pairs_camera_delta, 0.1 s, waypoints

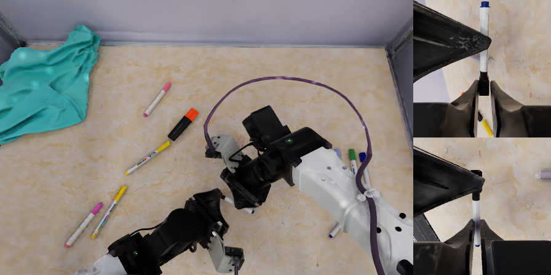R 71 144 658, -53 45 71, 42 -59 69, 8. L 22 137 667, 72 -25 64, -22 80 55, 13. Camera 747, -1 -36 -93

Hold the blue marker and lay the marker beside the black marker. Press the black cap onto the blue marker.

R: position x=-2 y=+1 z=-3 rotation rx=-0.7 ry=+0.1 rz=-1.1 grip=-8 | L: position x=-8 y=-3 z=-1 rotation rx=+0.8 ry=-2.5 rz=-1.9 grip=+19
